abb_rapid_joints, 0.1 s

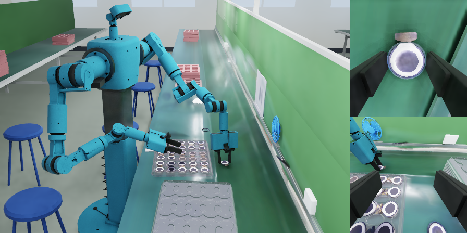R joints 99 -69 25 116 -41 -55 -118, 418 -189 166, 87 35 -34, 37 -93 0, 68. L joints -132 -105 147 -46 -29 72 7, 589 68 4, 11 -17 -98, -84 -54 0, 48. Camera 938 -1680 900, -32 88 -34, 94 34 0
T_ROB_R: MoveAbsJ [98.5,-68.8,24.8,115.9,-40.7,-54.6,-118.1], vmax, fine, tool0;
T_ROB_R: g_MoveTo 68.1;
T_ROB_L: MoveAbsJ [-132.1,-105.5,147.0,-46.1,-28.8,71.7,7.2], vmax, fine, tool0;
T_ROB_L: g_MoveTo 48.4;

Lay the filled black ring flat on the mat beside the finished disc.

T_ROB_R: MoveAbsJ [98.2,-68.5,24.9,115.4,-41.2,-53.9,-117.6], vmax, fine, tool0;
T_ROB_R: g_MoveTo 67.7;
T_ROB_L: MoveAbsJ [-132.3,-104.9,146.8,-47.4,-29.2,72.4,7.2], vmax, fine, tool0;
T_ROB_L: g_MoveTo 42.7;
